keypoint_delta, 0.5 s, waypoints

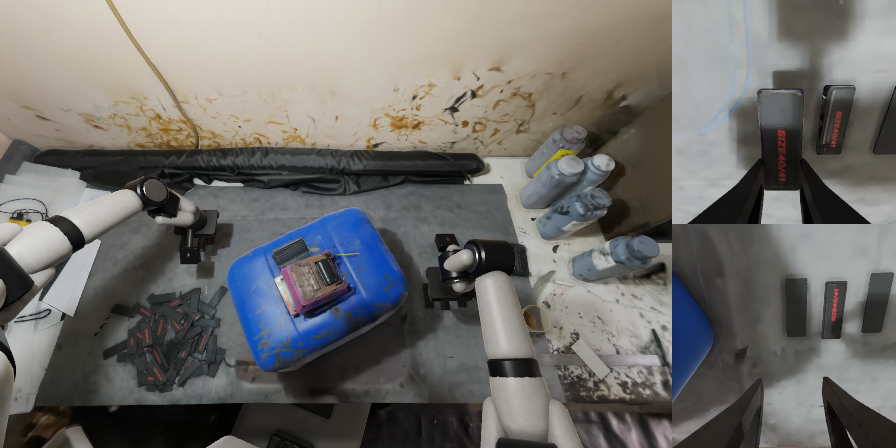R 241 702 157, 0 100 0, 100 0 0, 38. L -358 766 336, -1 100 8, -100 -1 -1, 21. Base. Camera 822, 0 90 43, 100 0 0

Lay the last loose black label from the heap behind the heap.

R499500501496501500505501500 L504518516510500500490500500 B500500500
